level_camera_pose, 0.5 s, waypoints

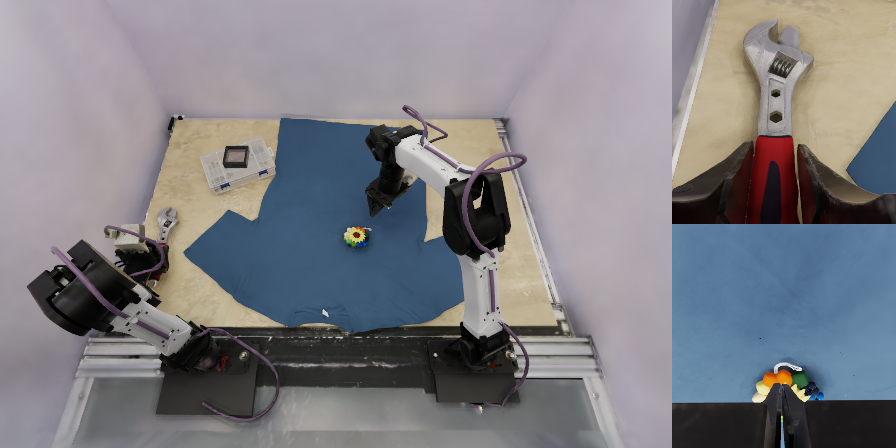R 111 796 473, 1 100 -1, 68 -1 -74, 0. L -469 823 379, -6 32 95, 100 -2 7, 30. Camera 855, 0 88 48, 100 0 0
R528699368501600499568499426000 L383706345494532595600498507030

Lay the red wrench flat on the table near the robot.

L383711344493534594600498508000
